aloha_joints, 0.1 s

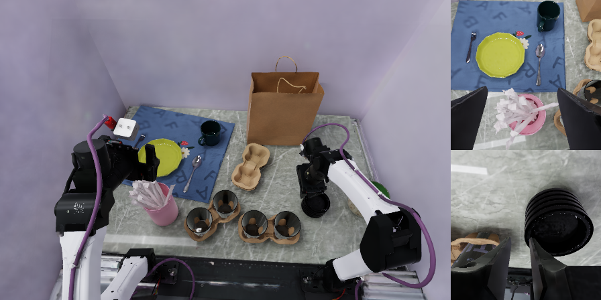R joints 14 90 68 -58 0 9, 268 -229 102, 18 4 -98, 10 -99 -2, 25. L joints 4 51 80 -56 12 6, 238 288 351, 89 -16 -44, -17 -99 1, 87. Camera -120 39 935, 56 3 -83, 5 -100 0
[0.065, 0.892, 1.389, -0.974, 0.213, 0.104, 0.99, 0.253, 1.573, 1.194, -1.014, 0.004, 0.163, 0.28]

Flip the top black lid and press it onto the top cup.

[0.065, 0.892, 1.389, -0.974, 0.213, 0.104, 1.00, 0.252, 1.579, 1.189, -1.027, 0.025, 0.160, 0.29]
